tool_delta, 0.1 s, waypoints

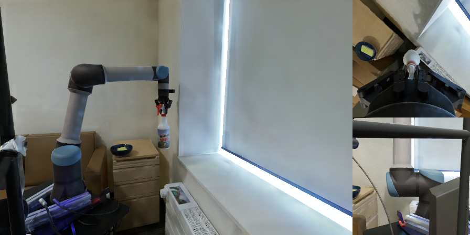R -88 127 1222, 0 100 0, 88 0 -48, 30. Camera 530, 0 14 99, 100 -1 0

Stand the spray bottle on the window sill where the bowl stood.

R503516500500500500470
